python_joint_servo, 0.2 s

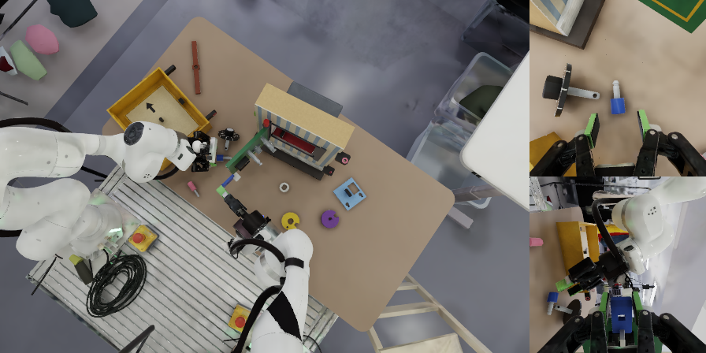R joints 33 -4 4 -148 130 115 118, 362 61 191, 16 99 -2, 1 2 100, 30. L joints -83 -17 61 -158 -18 176 54, 443 184 45, 29 -42 -86, -82 -57 0, 52. Camera 361 -111 1267, 11 8 -99, 59 -81 0
right.servo_j([0.579, -0.067, 0.068, -2.584, 2.271, 2.013, 2.065])
right.gripper.move(0.030)
left.servo_j([-1.450, -0.297, 1.059, -2.750, -0.316, 3.065, 0.941])
left.gripper.move(0.052)

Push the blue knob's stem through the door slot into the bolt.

right.servo_j([0.570, -0.031, 0.059, -2.563, 2.249, 1.974, 2.056])
right.gripper.move(0.000)
